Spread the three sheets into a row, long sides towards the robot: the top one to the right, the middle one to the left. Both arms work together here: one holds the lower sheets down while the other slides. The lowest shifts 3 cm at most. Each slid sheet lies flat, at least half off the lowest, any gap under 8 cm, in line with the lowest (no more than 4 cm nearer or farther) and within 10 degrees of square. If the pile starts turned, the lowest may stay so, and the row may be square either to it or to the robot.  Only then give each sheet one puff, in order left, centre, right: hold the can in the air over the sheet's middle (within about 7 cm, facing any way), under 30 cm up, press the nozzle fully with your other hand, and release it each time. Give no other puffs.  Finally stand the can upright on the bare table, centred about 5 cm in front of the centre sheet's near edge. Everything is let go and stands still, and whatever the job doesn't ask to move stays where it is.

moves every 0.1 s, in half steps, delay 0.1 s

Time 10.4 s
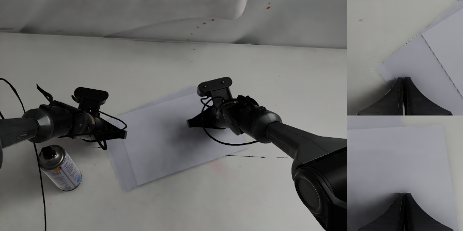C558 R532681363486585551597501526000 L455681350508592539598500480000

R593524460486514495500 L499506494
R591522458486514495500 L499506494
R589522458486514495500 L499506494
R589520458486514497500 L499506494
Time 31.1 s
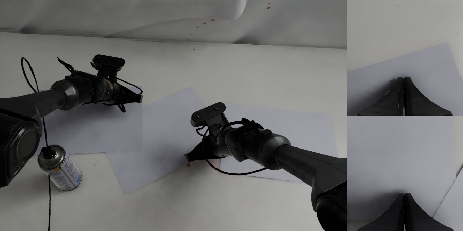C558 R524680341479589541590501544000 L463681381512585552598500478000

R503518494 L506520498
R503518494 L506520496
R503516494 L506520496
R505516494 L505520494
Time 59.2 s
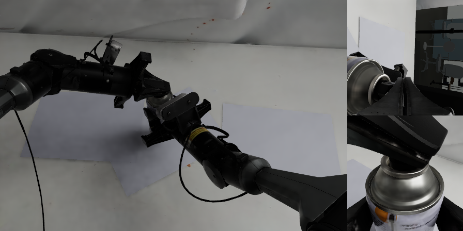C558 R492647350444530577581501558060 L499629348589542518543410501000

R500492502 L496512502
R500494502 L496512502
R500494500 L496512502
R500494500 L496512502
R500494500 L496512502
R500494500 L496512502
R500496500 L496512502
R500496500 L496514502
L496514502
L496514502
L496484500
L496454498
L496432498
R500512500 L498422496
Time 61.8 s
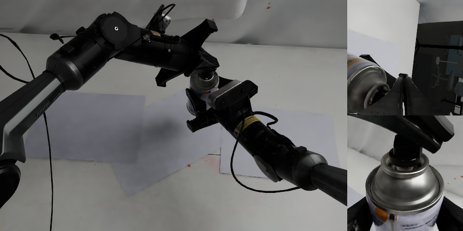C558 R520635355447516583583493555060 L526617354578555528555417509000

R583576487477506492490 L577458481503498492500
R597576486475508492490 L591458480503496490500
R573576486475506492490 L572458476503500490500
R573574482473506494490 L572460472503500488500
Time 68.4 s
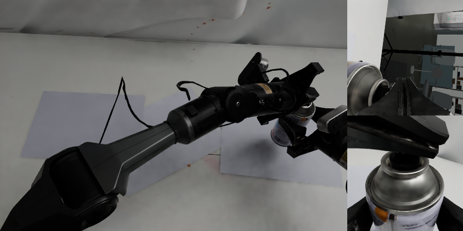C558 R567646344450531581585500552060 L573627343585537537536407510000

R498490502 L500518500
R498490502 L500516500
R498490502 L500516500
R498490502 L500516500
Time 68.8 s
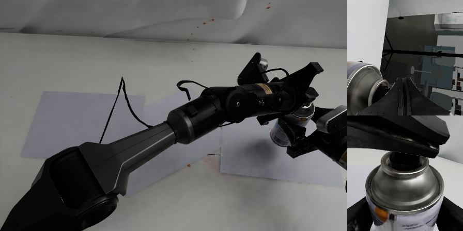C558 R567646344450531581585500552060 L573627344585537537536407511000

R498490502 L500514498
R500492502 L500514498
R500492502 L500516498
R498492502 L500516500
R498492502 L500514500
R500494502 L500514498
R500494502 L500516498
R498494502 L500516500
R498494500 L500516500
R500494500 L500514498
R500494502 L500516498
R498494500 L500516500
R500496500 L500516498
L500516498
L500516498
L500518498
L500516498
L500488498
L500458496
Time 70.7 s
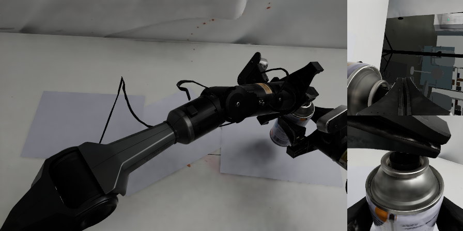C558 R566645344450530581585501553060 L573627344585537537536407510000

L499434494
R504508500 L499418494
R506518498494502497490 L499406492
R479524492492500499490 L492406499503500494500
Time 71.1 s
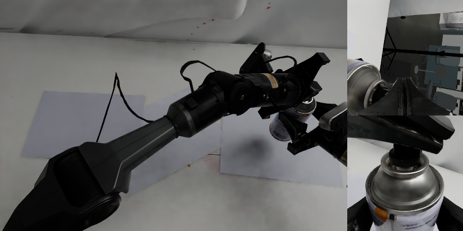C558 R566641345448525582584499554060 L572622344583544535542410513000

R453526488492498501490 L484400503507498487500
R432526480490498501490 L477388512511496483500
R419530471490496501490 L473376514512494479500
R417534465490496499490 L471360512516494477500
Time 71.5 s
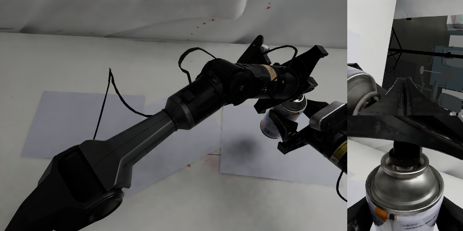C558 R554638343445520581583499556060 L569621347581547536544412515000

R420540461488496497490 L467348513518492474500
R449548468484498495490 L476356504518494474500
R445550463484496495490 L476354504518494472500
R432550456483492493490 L474354506518494472500
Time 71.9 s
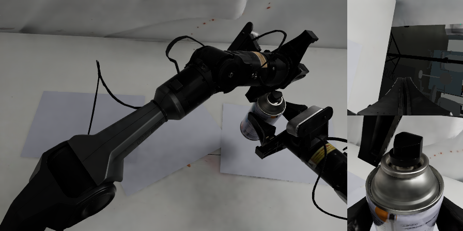C558 R544637340444518581582500557060 L564615351580545539543411515000

R419552447483492493490 L470348507518494472500
R446550458483494493490 L480358498518496472500
R452556458481496492490 L472352500518494472500
R475558470481498490490 L479358494518496474500
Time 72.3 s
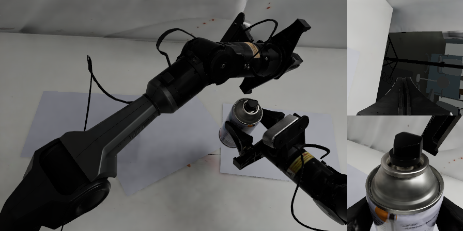C558 R534636335441517579580499560060 L561612354580544542542410515000

R461560461481498490490 L474354496518494472500
R448560450481494490490 L464354503518492474500
R460560455481496490490 L468360499518494474500
R456562452481494488490 L462360501518492474500
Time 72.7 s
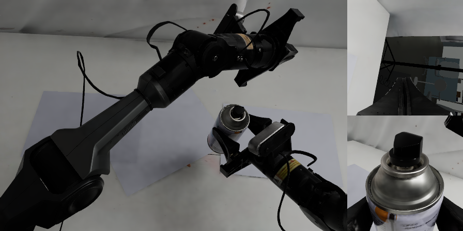C558 R526636331438516577578500563060 L557608356579542544540409515000

R449562446479494488490 L458362504516492477500
R438564437479492486490 L451364508516490477500
R436566433479490484490 L443366509516490479500
R436566431479490484490 L441372509514490481500
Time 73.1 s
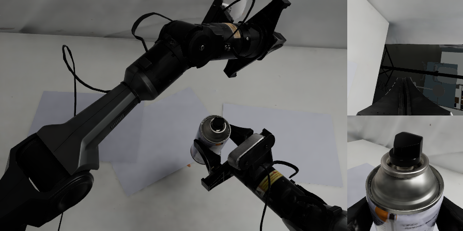C558 R516637324436518574576500565060 L550605360577542548539409517000

R442576435479490484490 L440384507513490483500
R451584440481492484490 L444396503511490485500
R461588447480492482490 L450402498511492485500
R474584456482492481490 L463400495513492483500
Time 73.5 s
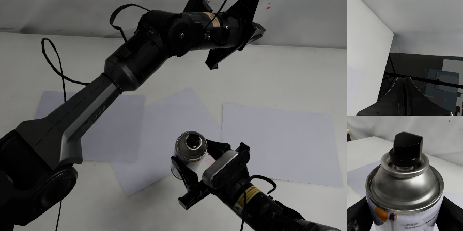C558 R506640316433520572573501568060 L541605364573545551540411521000

R487584465483494483490 L469402493513494483500
R496582472485494485490 L473402490515494483500
R500582476485494485490 L475402490515494483500
R502578476485494485490 L479398492515496483500
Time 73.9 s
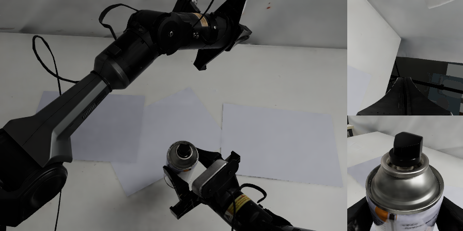C558 R504644315433521571573501568060 L536608365571549551542413525000

R502576476485494485490 L483394493517496483500
R502576476485494485490 L483394491517496483500
R504574476485494485490 L485396489517496483500
R504574474485494485490 L485400489517496483500
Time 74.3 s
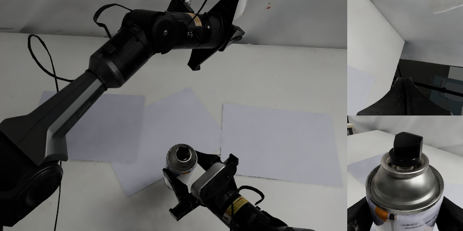C558 R503647315433521571573501569060 L533609367569550552542414527000

R504570474485494485490 L489396489517496483500
R504564476485494485490 L493392489518498480500
R504560476485494483490 L497388488518498480500
R504560476485494483490 L499388488520498480500
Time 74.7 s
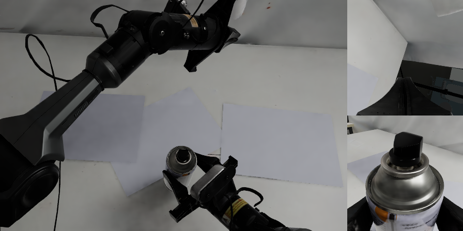C558 R503648315433521571573501569060 L532610367569551552543414528000

R504560476485494483490 L501388488520498480500
R504560476485496485490 L501388486520498480500
R504552480487496487490 L501400490517498483500
R503536486491498491490 L501430494511500487500
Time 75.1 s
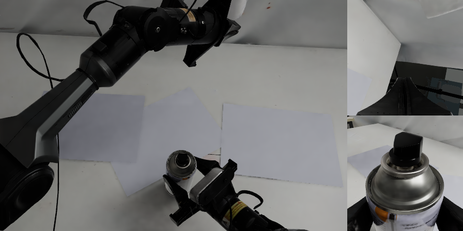C558 R504653312433527569572501570060 L531600366571544556537410523000

R501518494496498494490 L503466494505500494500
R500506498 L506494496
L506504498
L504506498
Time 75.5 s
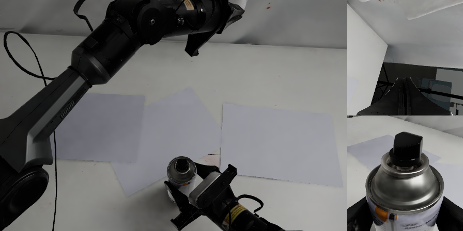C558 R504655312433530568572501570060 L532595366572540557534408521000

L502506500
L500504500
L500504500
L500504500
L500504500
L500504500
hold
L500504500
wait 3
R500510500 L500504500500502500525
R500522500 L500502500500500500525
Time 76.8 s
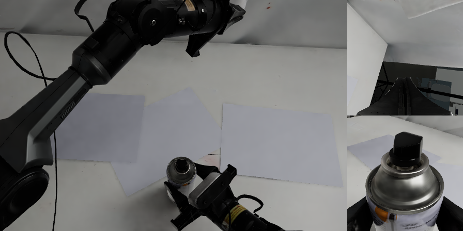C558 R504656311433531568571500570060 L532595366572540557534408521009

R500524500 L500504502500500500540
R500520500 L500502500500500500527
R500512500 L500502500500500500538
R500510500 L500502502500500500527
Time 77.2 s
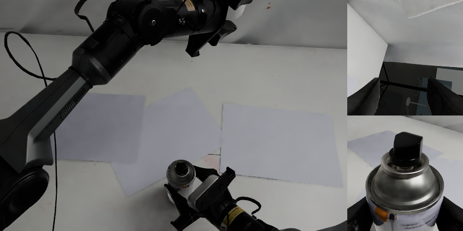C558 R504659312433530568571500570060 L532595366572540557535409521062

R502510498 L500502502500500500538
R504510498 L500500500500500500526
R504510498 L500500500500500500512
R504510498
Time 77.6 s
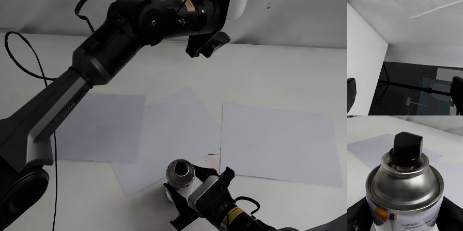C558 R503659312433529568571500570060 L532595366572540557535409521099

R504510496
R504512496
R504510496498500498529
R504510498498500498529
R504510498496500498523
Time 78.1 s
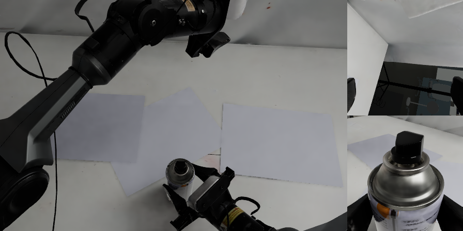C558 R504660312433529568571500570083 L532595366572540557535409521099

R502506498498500498505
R500504498
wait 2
R515490487498502498500
R528478474496502496500
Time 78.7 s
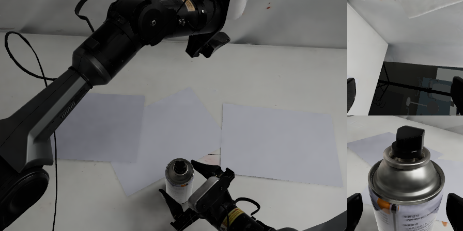C558 R504661311433530568571500570088 L532595366572540557535409521099

R541462462496500496508
R543454458498500498507
R541458462
R524472476
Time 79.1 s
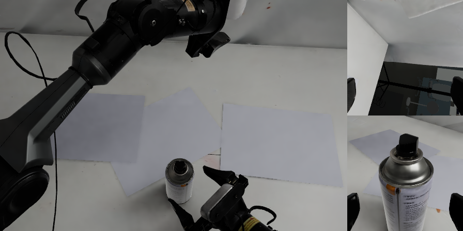C558 R511654304433533567571500570095 L532595366572540557535409521099

R520476480500500502505
R519476482502500502505
R519476482
R517478485
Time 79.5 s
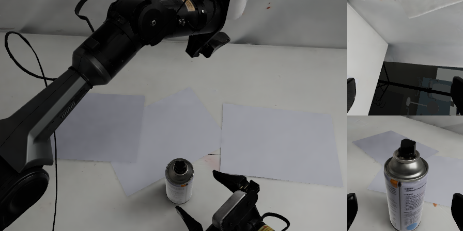C558 R514651301433532567571500571099 L532595366572540557535409521099

R513480487502500504500
R513482489
R511482491
R511482491
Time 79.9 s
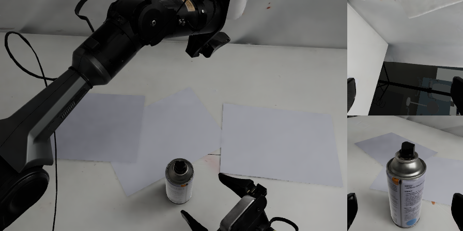C558 R516649298433531567571500571099 L532595366572540557535409521099

R511484491
R508488495
R504492500
R502492502
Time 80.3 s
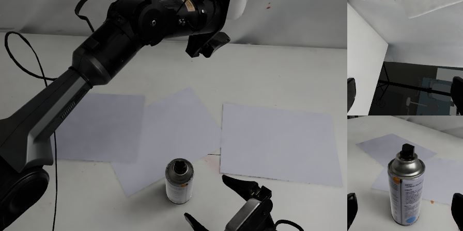C558 R517648297433531567570500571099 L532595366572540557535409521099

R502492502
R502492500
R500492500
R500494502
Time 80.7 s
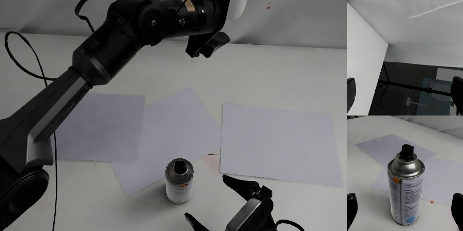C558 R518647297433531567571500571099 L532595366572540557535409521099

hold
hold
hold
hold
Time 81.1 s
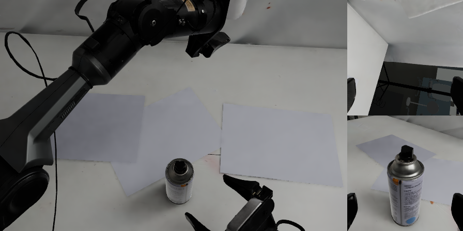C558 R518647297433531567571501571099 L532595366572540557535409521099

hold
hold
hold
hold
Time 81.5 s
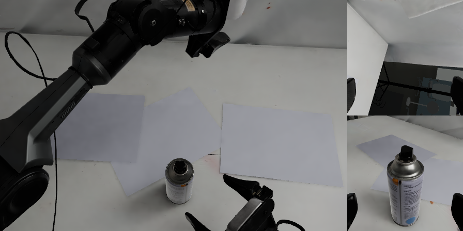C558 R518647297433531567571501571099 L532595366572540557535409521099

hold
hold
hold
hold
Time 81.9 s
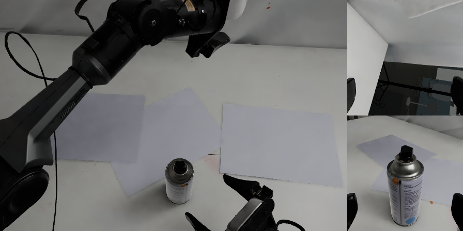C558 R518647297433531567571501571099 L532595366572540557535409521099

hold
hold
hold
hold
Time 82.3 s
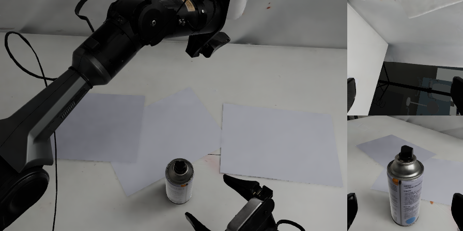C558 R518647297433531567571501571099 L532595366572540557535409521099

done
